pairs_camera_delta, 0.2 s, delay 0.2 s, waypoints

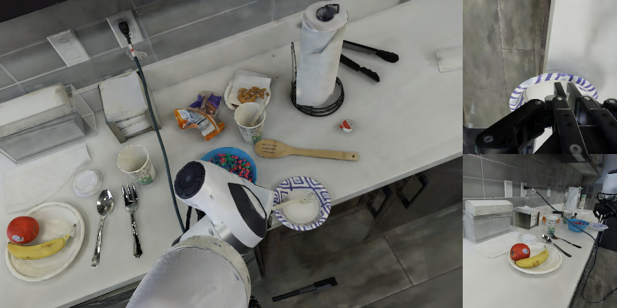R 88 140 901, 47 29 83, -38 -79 48, 10. Camera 954, -12 -48 -87

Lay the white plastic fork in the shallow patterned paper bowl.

position x=+1 y=+11 z=+15 rotation rx=-0.3 ry=+0.0 rz=-0.1 grip=-10
